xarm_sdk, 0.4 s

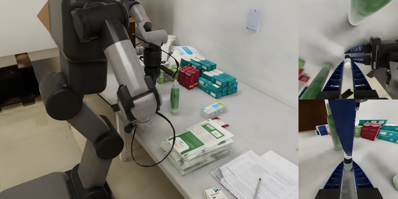R 288 -13 17, 66 71 -26, 73 -68 0, 24. L 291 -12 82, -1 0 -100, -79 -61 0, 21. Camera -270 -960 708, 42 74 -53, 87 -50 0
right.set_servo_cartesian([287.9, -12.7, 17.3, 179.9, -75.2, 47.1])
right.set_gripper_position(202)
left.set_servo_cartesian([291.4, -12.2, 81.7, 179.8, 0.2, -52.6])
left.set_gripper_position(176)

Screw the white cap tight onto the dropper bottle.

right.set_servo_cartesian([288.8, -13.7, 17.1, 179.8, -75.2, 47.0])
right.set_gripper_position(0)
left.set_servo_cartesian([291.5, -12.2, 80.4, 179.9, 0.2, -84.8])
left.set_gripper_position(0)
